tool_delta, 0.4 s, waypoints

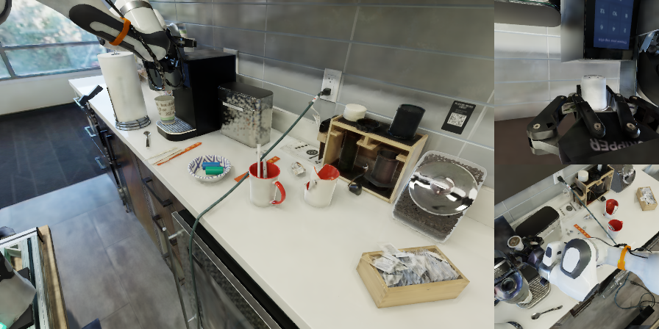R -220 131 1064, 56 18 81, -82 0 57, 44. Camera 515, 1 54 84, 100 -1 0

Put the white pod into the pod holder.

R522526396503499501501
